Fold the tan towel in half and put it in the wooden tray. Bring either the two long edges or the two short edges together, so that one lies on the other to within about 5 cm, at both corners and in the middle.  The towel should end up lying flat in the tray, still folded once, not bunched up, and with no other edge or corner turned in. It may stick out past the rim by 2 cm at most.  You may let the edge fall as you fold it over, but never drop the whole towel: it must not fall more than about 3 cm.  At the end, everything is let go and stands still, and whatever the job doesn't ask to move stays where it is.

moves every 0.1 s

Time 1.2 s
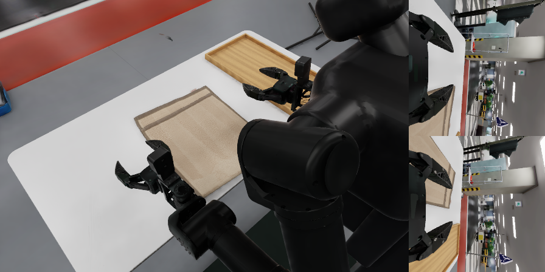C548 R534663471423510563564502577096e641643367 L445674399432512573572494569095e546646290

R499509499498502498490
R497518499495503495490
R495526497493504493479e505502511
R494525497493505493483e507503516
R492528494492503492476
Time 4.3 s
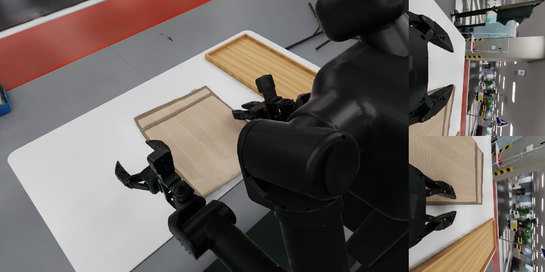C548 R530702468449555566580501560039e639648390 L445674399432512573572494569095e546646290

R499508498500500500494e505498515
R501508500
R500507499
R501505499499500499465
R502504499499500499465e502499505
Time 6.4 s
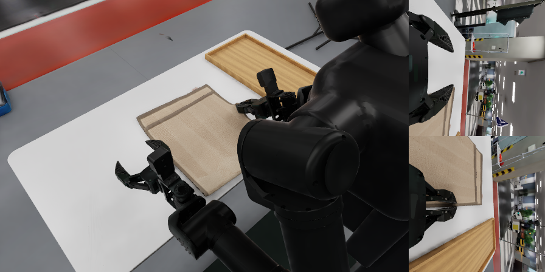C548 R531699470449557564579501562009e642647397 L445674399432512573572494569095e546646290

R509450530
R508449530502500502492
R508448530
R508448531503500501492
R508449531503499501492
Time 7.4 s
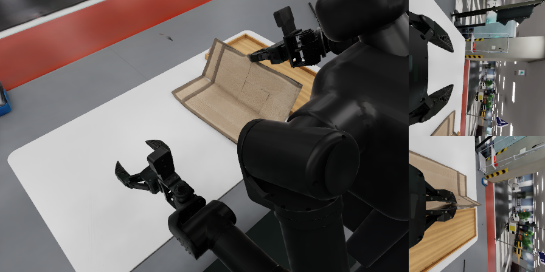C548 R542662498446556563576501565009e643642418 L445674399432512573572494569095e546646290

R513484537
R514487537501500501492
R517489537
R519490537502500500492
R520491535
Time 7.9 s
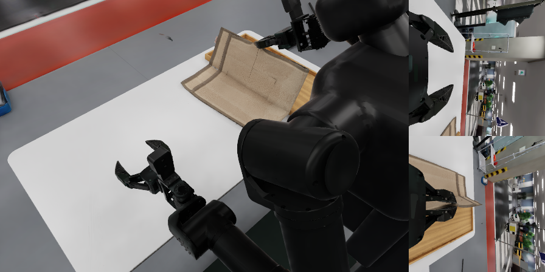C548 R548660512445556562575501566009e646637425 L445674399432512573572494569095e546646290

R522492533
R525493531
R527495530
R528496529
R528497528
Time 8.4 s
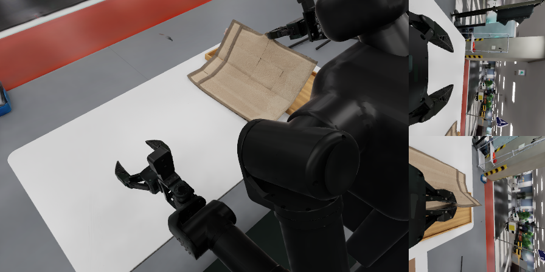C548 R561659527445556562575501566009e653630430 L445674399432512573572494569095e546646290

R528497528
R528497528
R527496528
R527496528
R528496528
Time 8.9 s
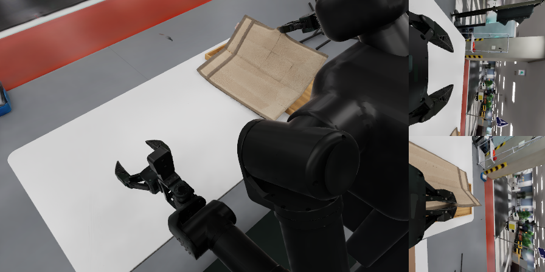C548 R575660539445556562575501566009e658624432 L445674399432512573572494569095e546646290

R528496528
R525496526
R521496522
R517495518
R509494512
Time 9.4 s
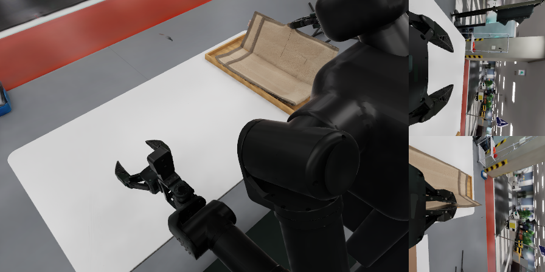C548 R586662548446556562576501565009e660620435 L445674399432512573572494569095e546646290

R506493511
R506492511
R507493511
R505494509e497500502
R503494509e497501502
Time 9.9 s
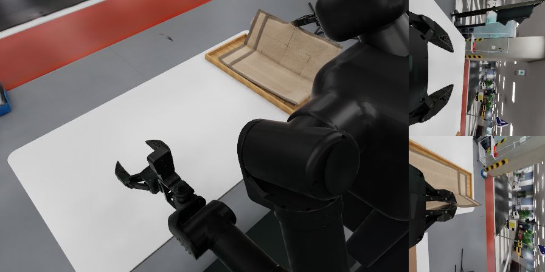C548 R590662552446556562576500565009e660618436 L445674399432512573572494569095e546646290

R502494508
R504494508
R503494508
R501493506
R499493504
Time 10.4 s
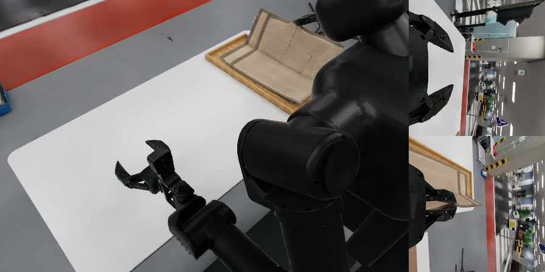C548 R592662554446556562576501565009e660618437 L445674399432512573572494569095e546646290

R498493503
R498493503
R498493503
R498493503
R499495502
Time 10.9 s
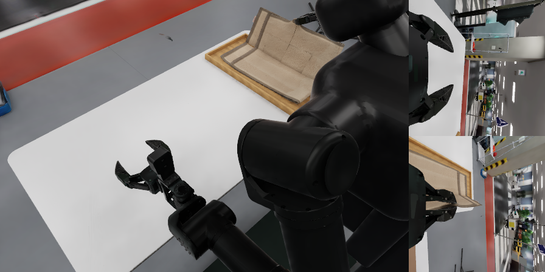C548 R592661554446556563576501565009e660618437 L445674399432512573572494569095e546646290

R499497501
R499498501
hold
hold
hold
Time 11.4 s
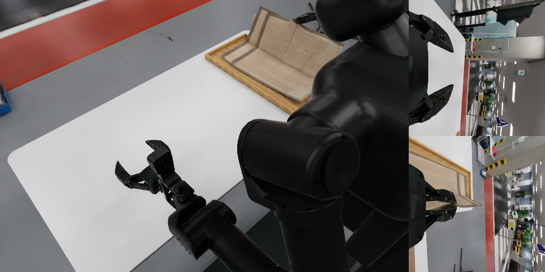C548 R591660555445555563576500565009e660618437 L445674399432512573572494569095e546646290

hold
R491499492
R482497484
R475499477
R475502475
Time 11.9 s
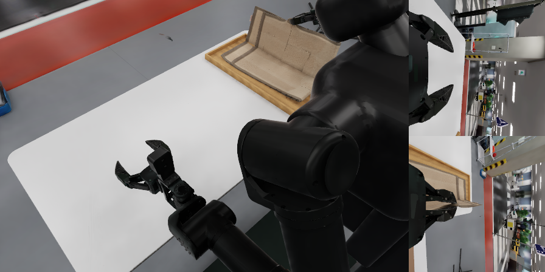C548 R584659549446555564576499565009e659620435 L445674399432512573572494569095e546646290

R474504474
R474505474
R474509475
R473511474
R474514474
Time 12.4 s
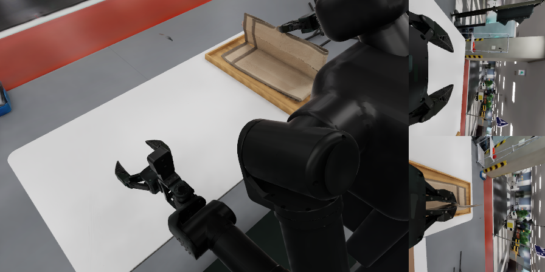C548 R572661538446554564576499565009e656627431 L445674399432512573572494569095e546646290

R475516475
R476520476
R477522477
R477524478
R478525478
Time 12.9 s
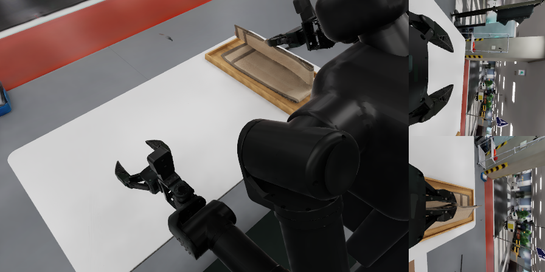C548 R561670528446555564576499565009e652633426 L445674399432512573572494569095e546646290

R480528479
R482529481
R485533483
R487536484
R490535487
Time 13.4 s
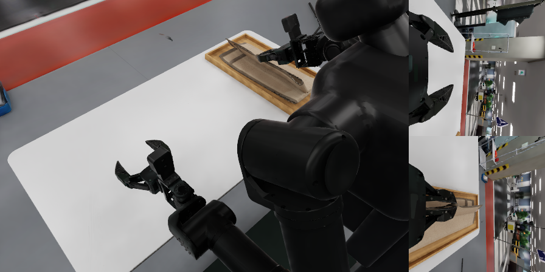C548 R553682521445554564576499565009e648638421 L445674399432512573572494569095e546646290

R493532489
R496526492
R498519493
R500517494
R499516496
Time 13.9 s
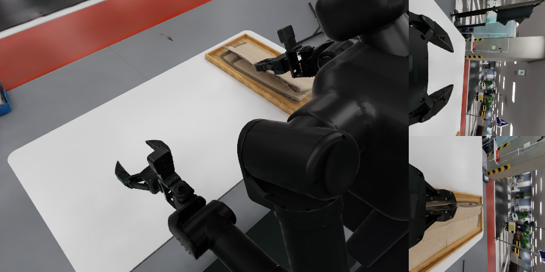C548 R551690519445554564576500565009e646640419 L445674399432512573572494569095e546646290

R499517496
R499514496
R499512496
R499511496
R498511496
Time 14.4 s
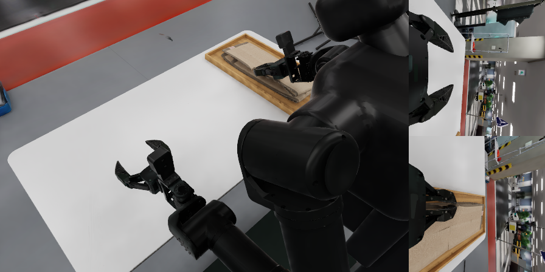C548 R551695518446554564576499565009e645641419 L445674399432512573572494569095e546646290

R498511496
R499508497
R499505497
R499504497
R499504497
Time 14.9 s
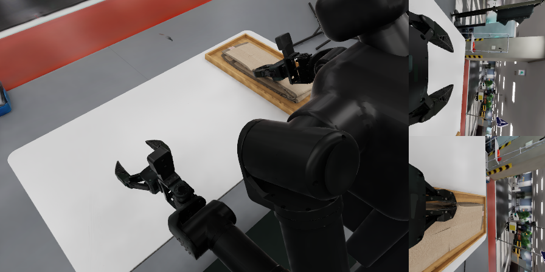C548 R550697518446554564576500565009e644641418 L445674399432512573572494569095e546646290

R500504497
R500504497
R500503498
R500502498
R500502499
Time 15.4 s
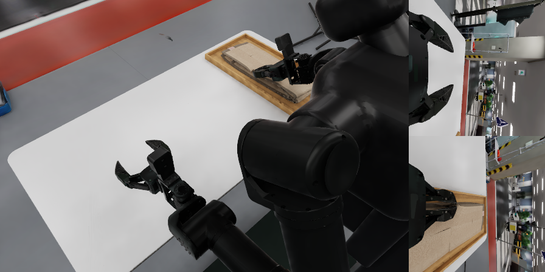C548 R550697518446555564576500565009e644641418 L445674399432512573572494569095e546646290

hold
hold
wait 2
R500499500500500500514
hold
R501495498500500500521
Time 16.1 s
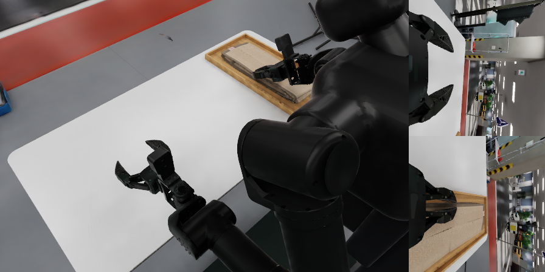C548 R550697517445555563576500565019e645641418 L445674399432512573572494569095e546646290

R503491496500500500515
R510477488501500500531
R517466480501500500525
R519460477501500500538
R520460477501500500527
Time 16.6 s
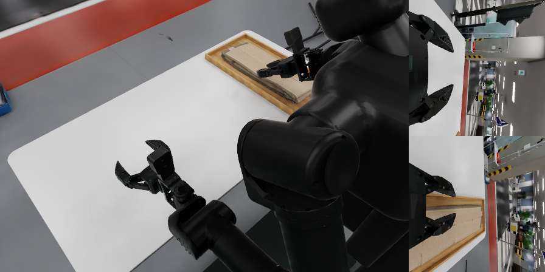C548 R555687509445556562576501565055e653639413 L445674399432512573572494569095e546646290

R517466481501500500530
R514473486501500500519
R508485494501500500511
R504493500502500500505
R502498501
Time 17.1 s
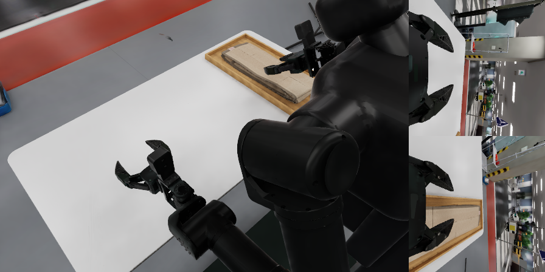C548 R560677503445555563576501565085e659636409 L445674399432512573572494569095e546646290

R501498501
R500497501
R500497501
R500498501
hold
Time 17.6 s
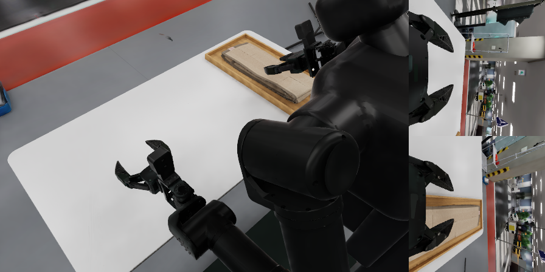C548 R560677503445555563575500566085e659635409 L445674399432512573572494569095e546646290

hold
hold
hold
hold
hold
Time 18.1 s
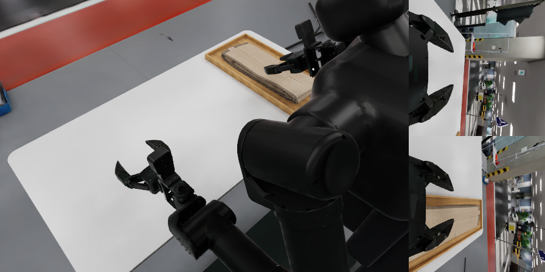C548 R560676503445555563575500566085e659635409 L445674399432512573572494569095e546646290

hold
hold
hold
hold
hold
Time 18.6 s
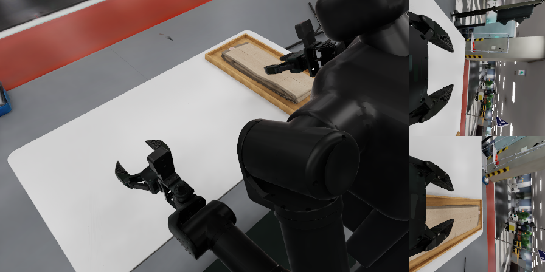C548 R560676503445555563575500566085e659635409 L445674399432512573572494569095e546646290

done
